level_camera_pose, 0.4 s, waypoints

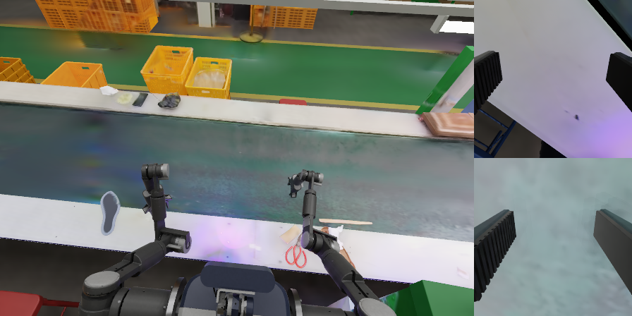R 362 1267 810, 3 94 34, 7 34 -94, 60. L -374 1122 577, -4 100 -3, 80 5 60, 75. Camera 1301, 2 77 64, 100 -2 0
R591817453503594534507534406060 L406780394496600497580505560075

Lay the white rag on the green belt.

R590817452503594533507533406075 L407781394496600497580505560075
